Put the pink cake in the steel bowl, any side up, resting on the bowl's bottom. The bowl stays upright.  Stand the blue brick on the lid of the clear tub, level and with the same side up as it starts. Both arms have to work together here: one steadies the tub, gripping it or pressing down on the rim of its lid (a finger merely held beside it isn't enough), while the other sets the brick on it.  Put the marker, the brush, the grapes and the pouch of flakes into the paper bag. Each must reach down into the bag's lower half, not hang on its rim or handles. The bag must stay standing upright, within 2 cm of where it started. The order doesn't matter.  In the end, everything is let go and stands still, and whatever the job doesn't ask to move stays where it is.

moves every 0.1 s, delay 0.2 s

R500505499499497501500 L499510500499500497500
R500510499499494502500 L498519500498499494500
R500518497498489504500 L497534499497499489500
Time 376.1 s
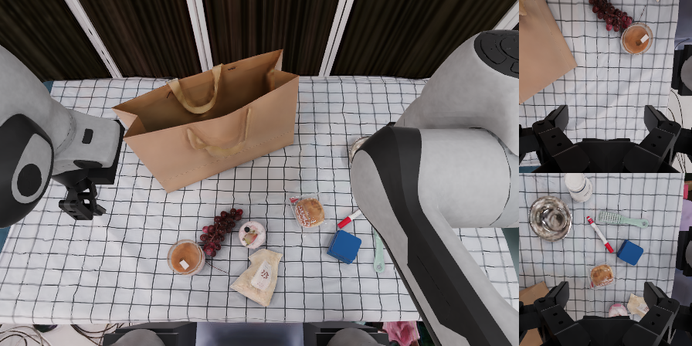C568 R556639300502600501499501400085e555555181 L429640299498600498499498400085e430555182

R499525495497485505500 L497547498496499485500
R498531494496483506500 L497555496495499482500
R496534494495482507500 L498557494495499481500
R496535494495482507500 L500557492495499481500
R495534494495482507500 L501555491496499481500
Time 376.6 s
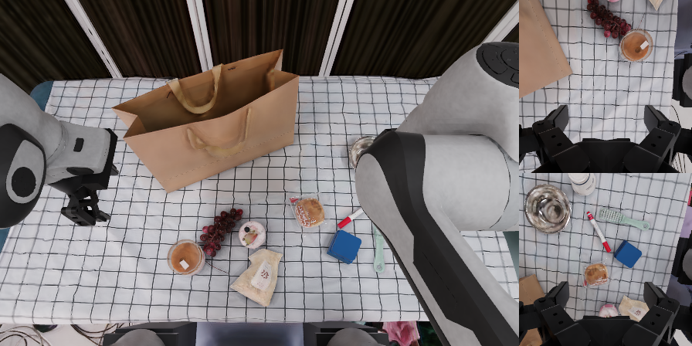C568 R557644298498600499515499401085e557555182 L427653297513599494501494400085e427553187

R495534493495482507500 L502554489497498481500
R494535492495481507500 L502553487498497481500
R494534491496482507500 L502551486499497482500
R494535490496481508500 L503551484500497482500
R494537489495481508500 L504551483501496481500
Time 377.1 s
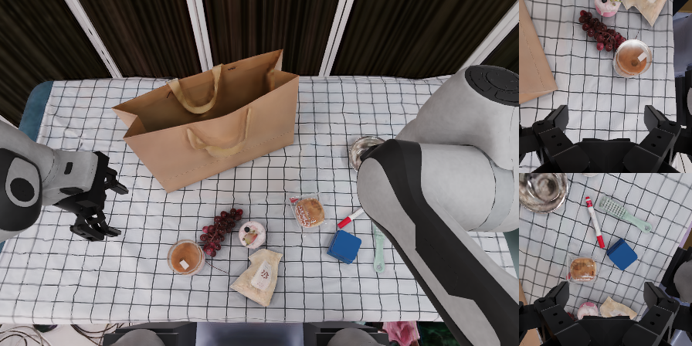C568 R556655296493599492536495407085e560553187 L427671293536593492503490401085e423549198

R495534490495482508500 L504546484501496483500
R495536489495481508500 L505546482502495483500
R496539488495479508500 L506547480502494482500
R496534490496483507500 L505539483502496486500
R496537488495482507500 L505541480503495485500
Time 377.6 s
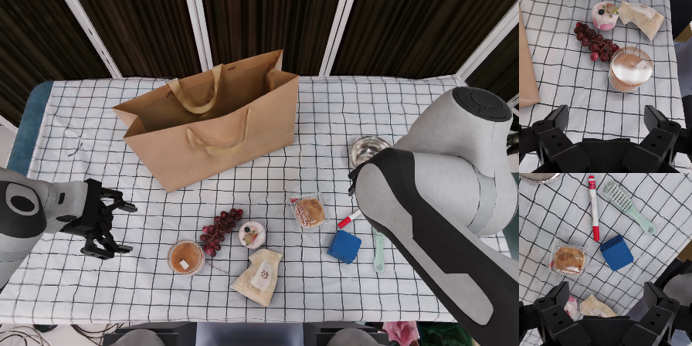C568 R555665292488598485556494418085e563551194 L429685287558581497507491401085e419548211

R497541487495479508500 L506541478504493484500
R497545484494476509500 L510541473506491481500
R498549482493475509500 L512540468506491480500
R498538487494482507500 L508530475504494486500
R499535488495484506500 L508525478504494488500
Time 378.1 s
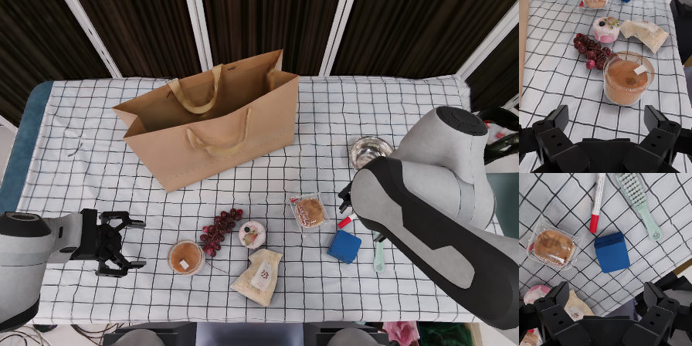C568 R555678287484596476576496435085e564548204 L434697280575566510517496402085e418549230

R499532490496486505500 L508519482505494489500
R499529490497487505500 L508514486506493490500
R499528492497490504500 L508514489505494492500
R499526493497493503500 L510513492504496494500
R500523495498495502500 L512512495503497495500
